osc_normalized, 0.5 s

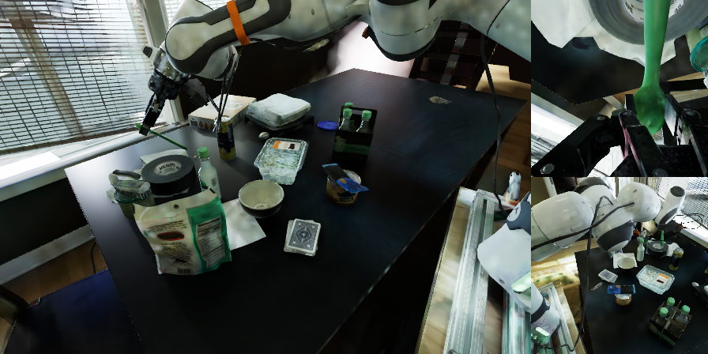R 866 190 179, 39 46 -80, -77 63 -2, 32. Camera 192 502 480, 51 -63 -59, -79 -61 -4

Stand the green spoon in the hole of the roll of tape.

[0.055, 0.128, -0.089, 0.069, -0.008, -0.128, 1.00]
